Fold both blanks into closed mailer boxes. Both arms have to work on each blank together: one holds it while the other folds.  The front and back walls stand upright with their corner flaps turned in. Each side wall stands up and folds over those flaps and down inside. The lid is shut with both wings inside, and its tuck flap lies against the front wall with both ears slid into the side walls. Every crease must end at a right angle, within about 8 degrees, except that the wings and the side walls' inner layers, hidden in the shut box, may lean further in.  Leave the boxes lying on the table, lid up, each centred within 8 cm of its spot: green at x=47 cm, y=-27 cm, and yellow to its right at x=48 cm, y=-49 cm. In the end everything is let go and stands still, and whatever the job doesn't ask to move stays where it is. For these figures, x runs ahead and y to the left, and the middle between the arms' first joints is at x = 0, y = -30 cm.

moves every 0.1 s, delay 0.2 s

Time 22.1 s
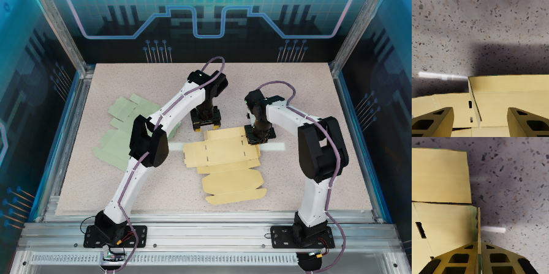C561 R549733374499600506599500513001 L501723383506600497599494516045

L496511496497500503495
L496511496497500503495
L496511496497500503490
L496511497497500503490
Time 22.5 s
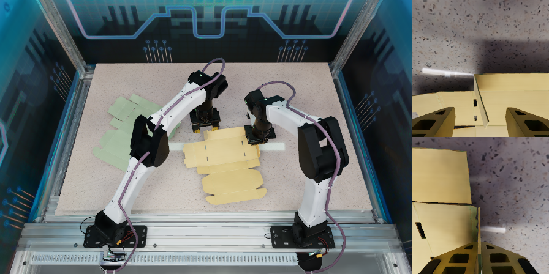C561 R549733374499600506599500513001 L500723382505600495599496516040

L496511496497500503490
L496511496497500503490
L496511496497500503490
L497510497497499502490
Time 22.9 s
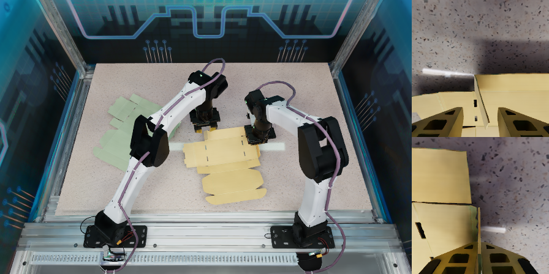C561 R549733374499600506599500513001 L500724382505600495599496516027

L498507497497499502490
L499503498498500501491
L500499499499500500493
L501496501501500499495
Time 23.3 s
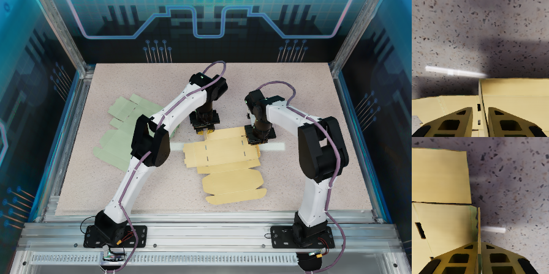C561 R549733374499600506599500512001 L499727381502600492599499516011

L502495502501500499495
L502495502
L502495502
L502497502
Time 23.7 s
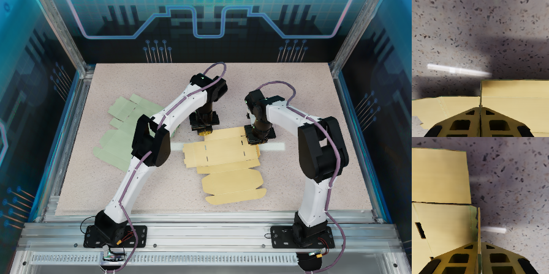C561 R548733374498600506599501513001 L498727380501600491599501516001

L502498502
L502499502501499499505
L502499502
L502500504502499499500
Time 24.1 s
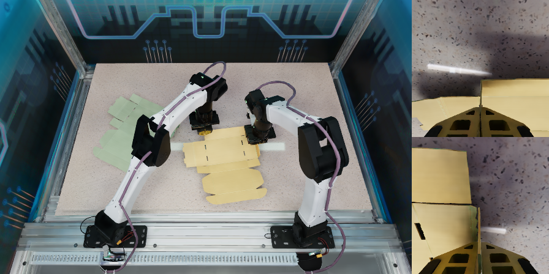C561 R548733374498600507599501513001 L498726380501600491599500516001

R500500499 L503500505503499498500
R500500499499500500500 L504500507508499499500
R500500499498500499500 L505500508513499499500
R500501498496500499500 L505498507521498500500
R499502498495500499500 L504490507529497502500
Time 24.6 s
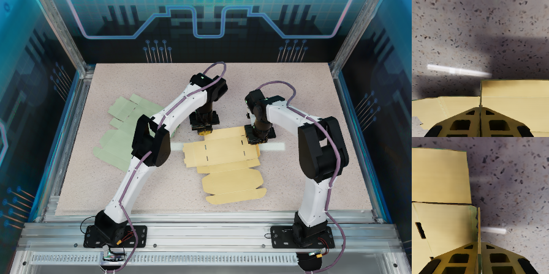C561 R548733374498600507599501513001 L498729381501600492599500516001

R500502499493500499500 L504489505535497503500
R500504501493500498500 L504488506539497503500
R500507502492500498500 L503488506542496503500
R501509503492500497500 L503488506544496503500
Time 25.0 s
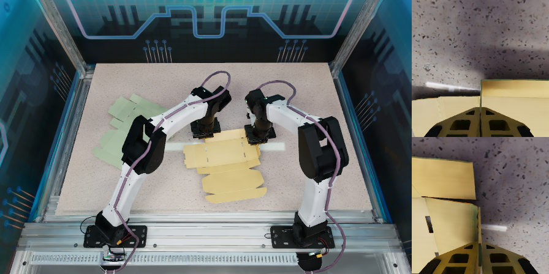C561 R548732373498600503599502513001 L499730378497599517599500516001

R501508503491500498500 L503489505545496504500
R501508503491500498500 L502490503546496503500
R501508503492500498500 L502492502544497503500
R501509503492500498500 L501494501542497502500
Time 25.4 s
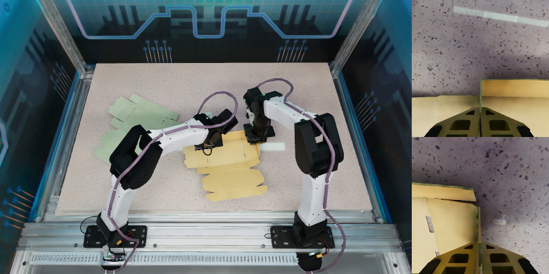C561 R548733374500600497599501513001 L500731375491585552599501516001

R501509503493500499500 L501496501537497502500
R500509502493500499500 L499499499533498502500
R499509502493500499500 L498501498526498501500
R499508501494500499500 L498502498521499502500
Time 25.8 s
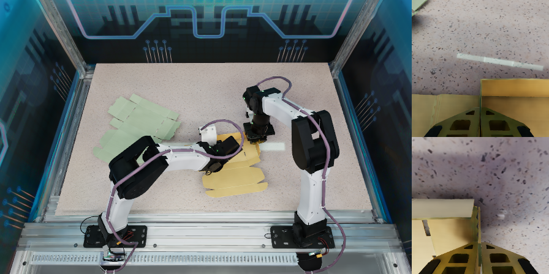C561 R549733375501600493599500513001 L500732373487561578599500516001

R499508501495501499500 L497502499514499501500
R499508500495501500500 L497502499508499500500
R499508500495501500500 L497502499505500500500
R500508499495501500500 L497501499504500500500
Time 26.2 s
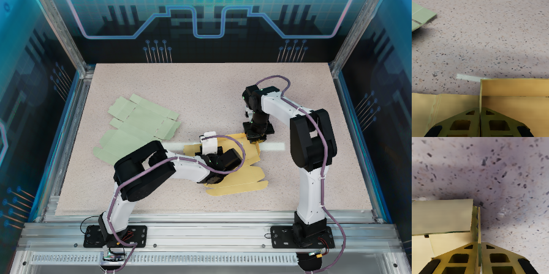C561 R548733375502600492599500513001 L500733373486549586599500517001

R499508499495501500500 L497501498504500500500
R499507498496501500500 L497502498503500500500
R499505498 L496502498503500500500
R499501498 L497502498
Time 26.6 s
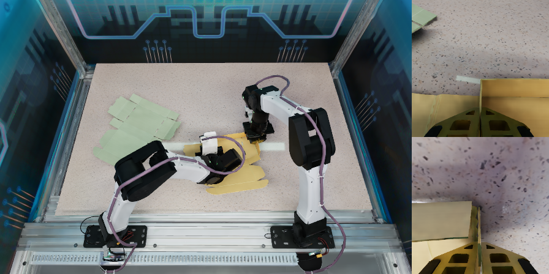C561 R549735376503599489599499513001 L500732373486548587599499517001

R499500498 L497502498
L498502498
L498502498
L498502498
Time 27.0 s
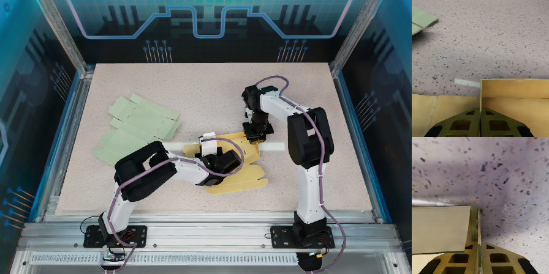C561 R549735376502599488599499513001 L500732373486546588599498517001

L498503498
L498503498
L498502498
L498502498499500501531
L499501498499500501531
L499501498498500501518
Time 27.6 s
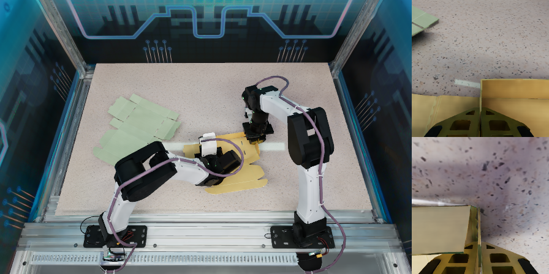C561 R548735375501599487599500512001 L499733373486545588599498517013

L502499500498500499500
R501500502 L502491500492500498500
R501500502 L503482499485500496500
L505472499481500492505
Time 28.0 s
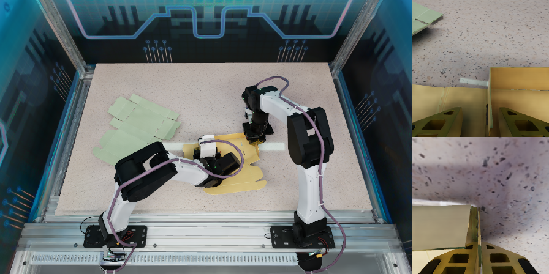C561 R548735375501599487599501511001 L497735371484548586599504516030

L507463498478501488505
L507457501478500484500
L510454502478500482500
L502460489475504474509
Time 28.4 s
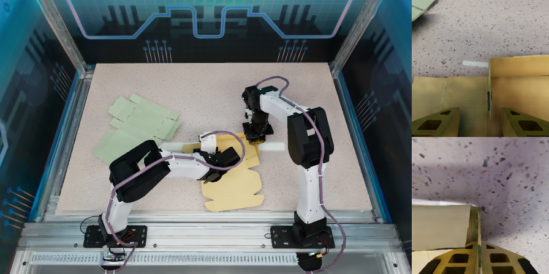C561 R548735375501599487599501511001 L498731369486566574599506513035

L492466475473507467509
L481469463471509462505
L480473459470510461500
L481476463472510462500
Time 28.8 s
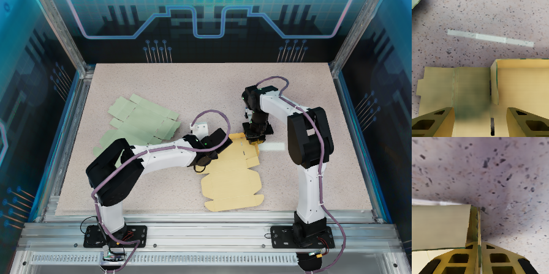C561 R548735375501599487599501511001 L494725365501582557599490513044

L481476466475509463500
L493478476484508472500
L507478486492508480500
L517479494498508486500
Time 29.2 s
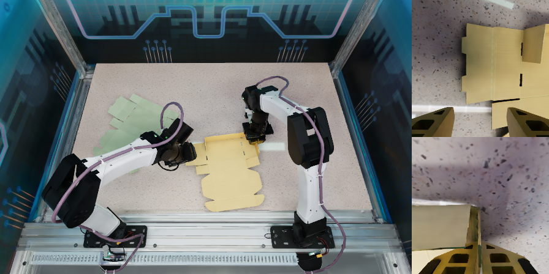C561 R548735375501599487599501512001 L480724355527591532592466519044

L515480499501506489500
L512480502502504491500
L510480504503503492500
L509481505504502493500
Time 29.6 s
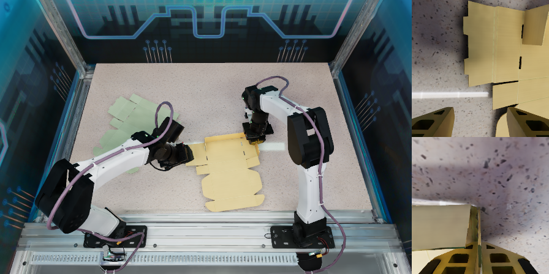C561 R548735375501599487599501512001 L481723351537590523589459518044

L507483506504501494500
L505486507504500496500
L504490507503499497500
L503493507503499498500
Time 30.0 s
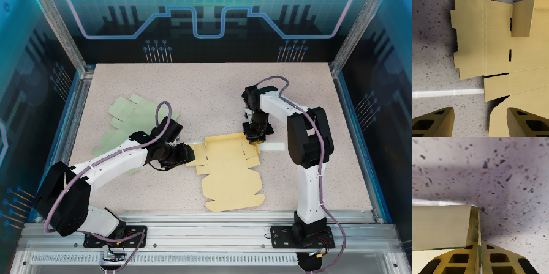C561 R548735375501599487599500512001 L483720350542588523588455515044

L501496505
L501498504
L501498504
L501499503
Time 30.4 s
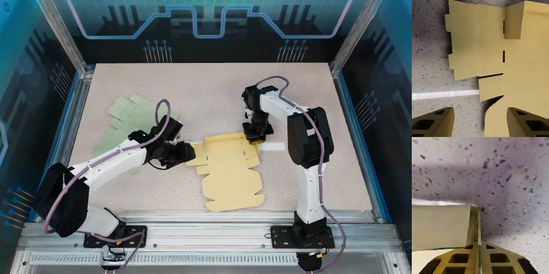C561 R548735375501599487599500512001 L484719351542587524587454515044

L501499502
hold
hold
hold
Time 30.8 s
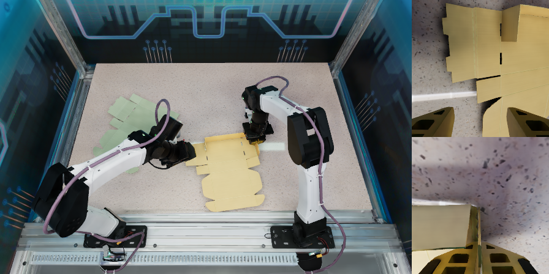C561 R548735375501599487599500512001 L484718352543587525587453514044

hold
R499499503505500501490
R498499506510500501500
R499494505517500503500
R500489505522500503500
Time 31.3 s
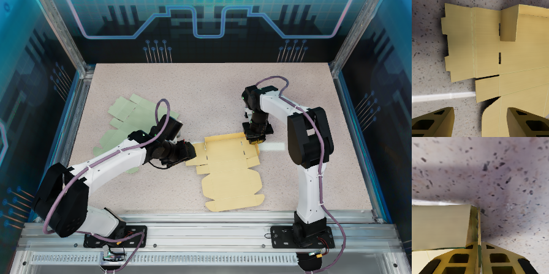C561 R548736376501599488599500512000 L484718352543586525587452514044

R500484504527501504500
R497478507530501505500
R495474509534501506500
R494472511536501507500
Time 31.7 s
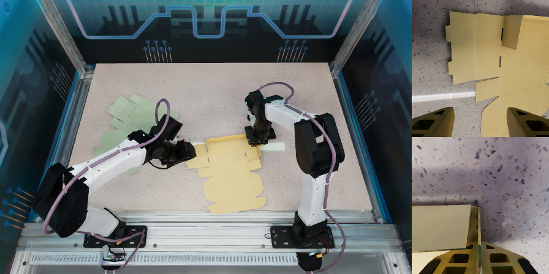C561 R550735373499600506599500513000 L484718352543586525587452514044

R494473510537502507500
R495473509538502508500
R495473508537502508500
R495473508536502508500
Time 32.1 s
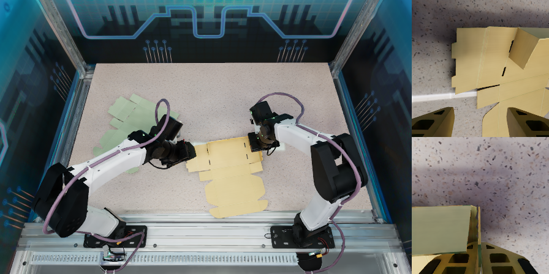C561 R550731369495594534599500514000 L484718352543586525587452515044

R495475507534502508500
R496476506533502508500
R496479505531502508500
R497481504529502508500
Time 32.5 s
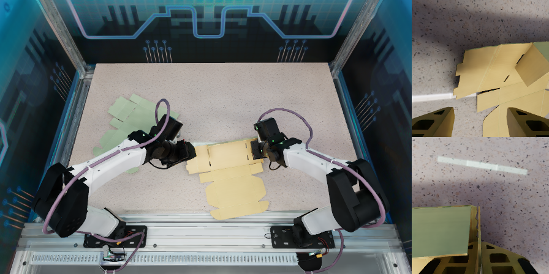C561 R551727367492580559599499515000 L484718352543586525587452515044

R497484503524502507500
R497487501519501506500
R497490501513501505500
R498492500509500504500
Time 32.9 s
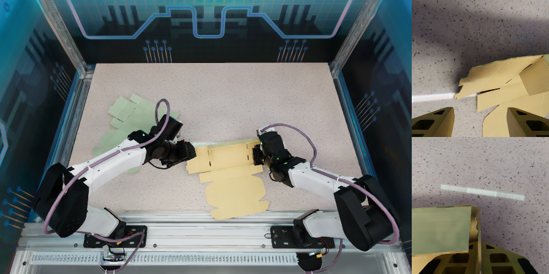C561 R551726366490567574599499514000 L484718352543586525587452515044

R498494500505500504500
R498495500503500503500
R498496501500500503500
R498497501498500502500
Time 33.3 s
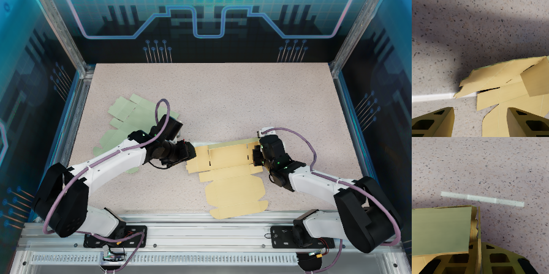C561 R551725366490565576599500514000 L484718352543586525587452515044

R497499502494500502500
R496500502491499501500
R496501503488499502500
R497502503486500502500
R497502504483500502500
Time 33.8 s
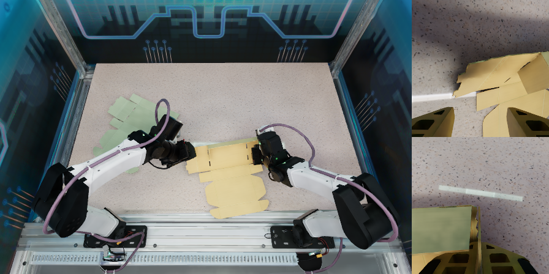C561 R550726367491571570599498514000 L484718352543586525587452515044

R496503504481500501500
R496503504480500501500
R496505502479500501500
R497506500477501501500
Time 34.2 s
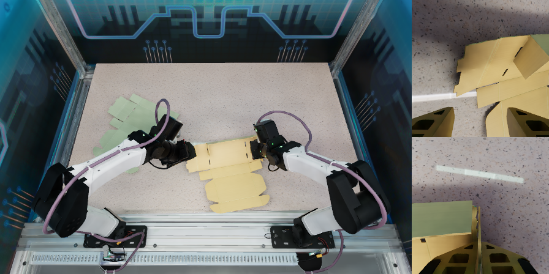C561 R550727370495583555599497514000 L484718352543586525587452515044

R498507499476501501500
R498508498476501501500
R498509496476501500500
R498509494477500500500
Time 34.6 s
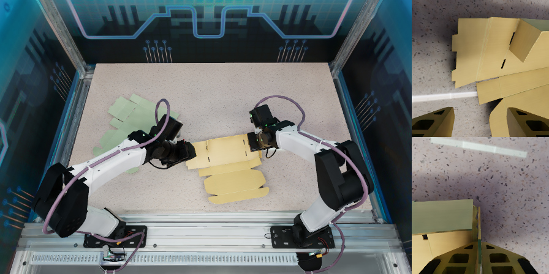C561 R549730373498593536599497513000 L484718352543586525587452515044

R498508493478500500500
R499508492480501501500
R500508492481501501500
R500508492483500501500
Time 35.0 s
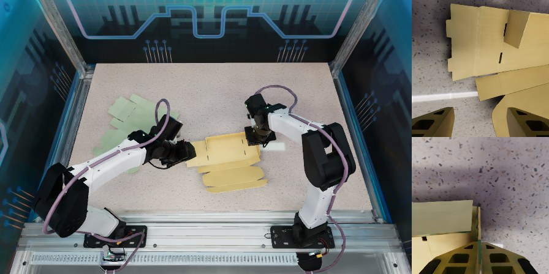C561 R549733376500599517599497513000 L484718352543586525587452515044

R499507493484500501500
R499504493487500501500
R499502494490500502500
R500500492493500502500
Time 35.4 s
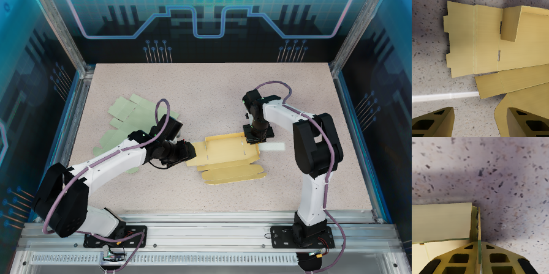C561 R548736377502600503599497512000 L484718352543586525587452515044

R500500493495500503500
R500500493496500503500
R500500493496500503500
R500500493496500502500
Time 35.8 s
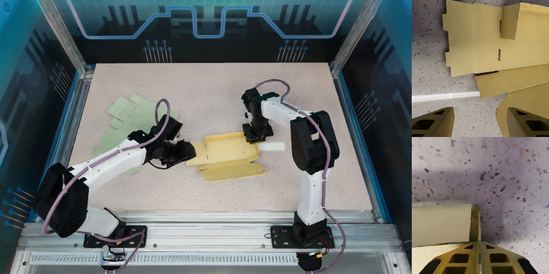C561 R548736377502600501599497513000 L484718352543586525587452515044

R500500493496500502500
R500500493496500502500
R500500493496500501500
R500501494
R500501496
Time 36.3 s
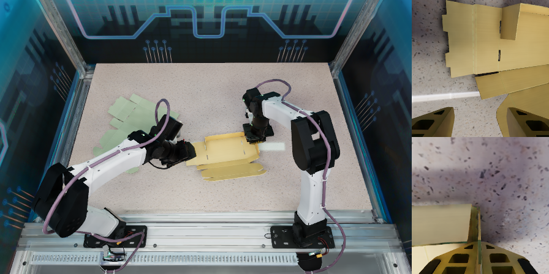C561 R548736376500600499599500512000 L484718352543586525587452515044

R500501498
hold
hold
hold
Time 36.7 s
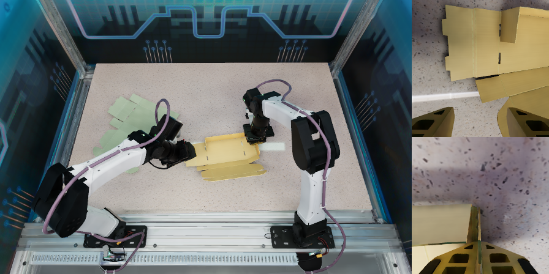C561 R548736375500600497599500512000 L484718352543586525587452515044

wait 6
L517510496500488493500
L535520491501475486500
L535536490501479488500
L528541499501487492500
L515527512502491495500
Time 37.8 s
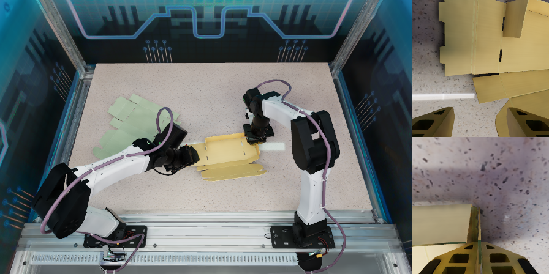C561 R548736375500600497599500512000 L490726345544585528582449525044

L508517512502495498500
L504506508502497498500
L503505507502498499500
L513506506
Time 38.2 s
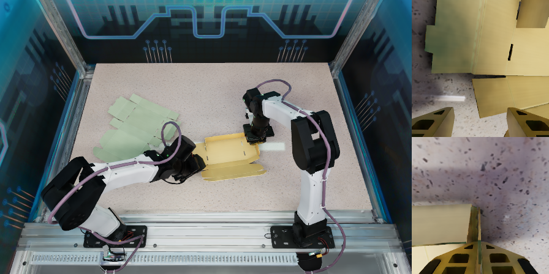C561 R548736375500600497599500512000 L493731347545583532579446530044

L524507507
L522508506
L519502506500500499500
L511491512
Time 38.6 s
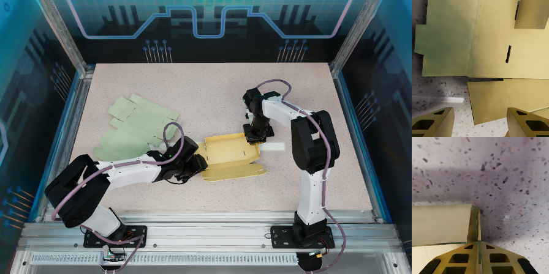C561 R548736375500600497599500512000 L496733347544584532579447531044

L510484518
L512481520
L512485518
L512493513
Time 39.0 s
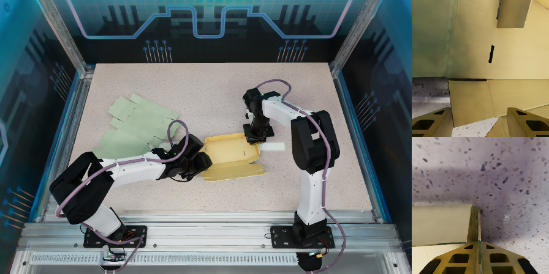C561 R548736375500600497599500512000 L499728351546582534577444530044

L513500510498501503500
L514503507497501504500
L517504505498501503500
L511505504498501503500
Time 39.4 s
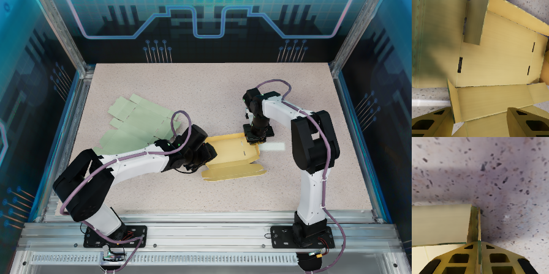C561 R548736375500600497599500512000 L503724354547581535576443530044

L506507500498501503500
L495495496498500505500
L488482493498500506500
L488483495504501518500
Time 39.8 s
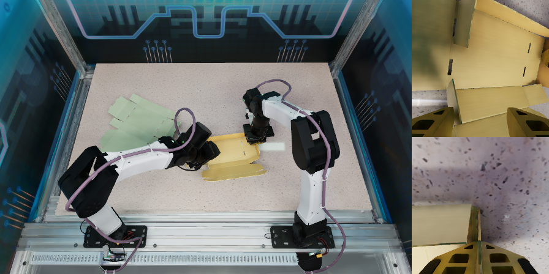C561 R548736375500600497599500512000 L505724355546582534577444531044

L491484498511503529500
L494493499515506538500
L490506498514506545500
L485518498513505549500
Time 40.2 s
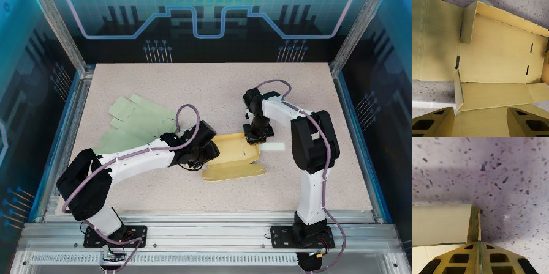C561 R548736375500600497599500512000 L504717354535586538584454527044

L484519499513505549500
L486512500509504535500
L488507502506502522500
L486504503503501514500
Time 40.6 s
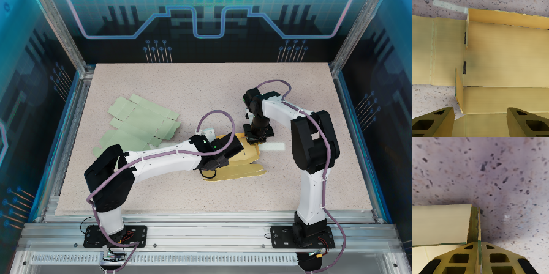C561 R548736375500600497599500512000 L506719352505587549597485517044

L491504503501501510500
L493505504501501508500
L495505503500501508500
L495505503500501507500
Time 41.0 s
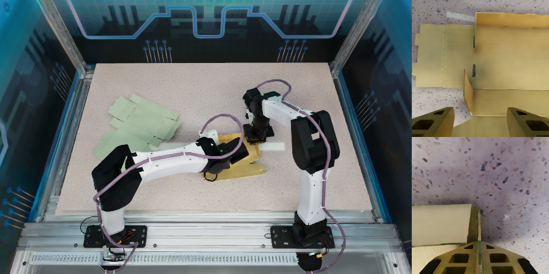C561 R548736375500600497599500512000 L505719352498586551598493516044

L496505503500501507500
L496506502500501507500
L497505501500501505500
L497503500500501503500
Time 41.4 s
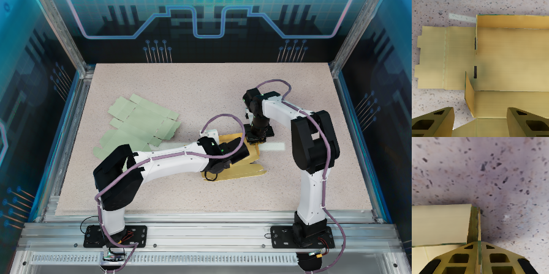C561 R548736375500600497599500512000 L504719352496585552599496515044

hold
hold
hold
L501508503503500499500
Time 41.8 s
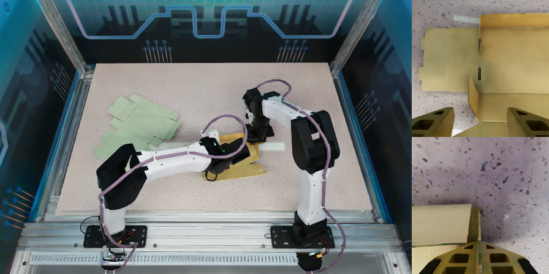C561 R548736375500600497599500512000 L503720353493585552599500514044

L501516506506500499500
L499525506507500499500
L497532506506500500500
L499525504504500500500
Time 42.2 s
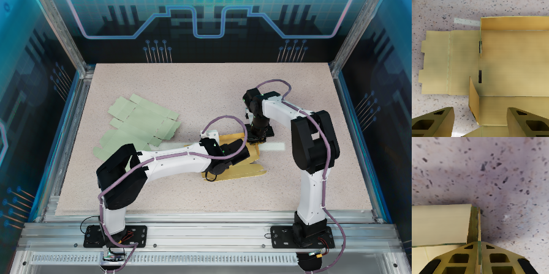C561 R548736375500600497599500512000 L502723354492583555599500515044

L501515503503500499500
L502507502502500498500
L501506501
L500506500501500499495
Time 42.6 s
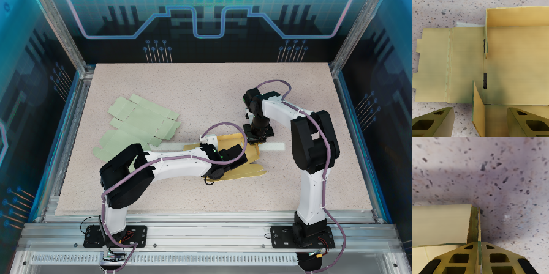C561 R548736375500600497599500512000 L502728355491582557599501515044

L500506500501500499495
L500506499501500499490
L500506499500500499490
L500503499500500499490
